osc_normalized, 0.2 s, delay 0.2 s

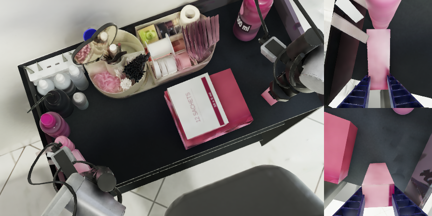R 318 -340 84, 16 6 -99, 33 -94 -1, 44. L 278 183 19, 30 9 -95, 28 -96 -1, 33. Camera 142 40 1140, 21 -8 -97, -36 -93 0

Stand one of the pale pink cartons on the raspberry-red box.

[0.028, 0.048, 0.107, 0.006, -0.002, -0.037, 0.55, 0.013, -0.039, 0.016, 0.001, -0.006, -0.365, 0.64]
